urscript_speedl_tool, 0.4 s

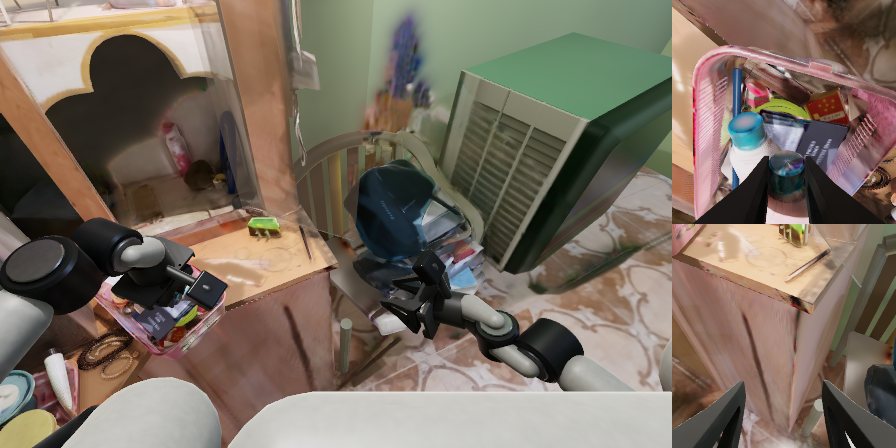R 101 532 334, -77 40 49, 54 0 84, 49. L -274 479 296, -9 99 10, -35 6 -93, 22. Base. Camera 578, -1 72 69, 100 1 0

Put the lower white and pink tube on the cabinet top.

speedl(in_tool([0.000, 0.000, 0.000, 0.00, 0.00, 0.00]), a=5) # right
rq_move(116) # right
speedl(in_tool([0.059, -0.105, 0.007, -0.04, 0.19, 0.42]), a=5) # left
rq_move(255) # left
set_base([0.000, 0.000, -0.002])
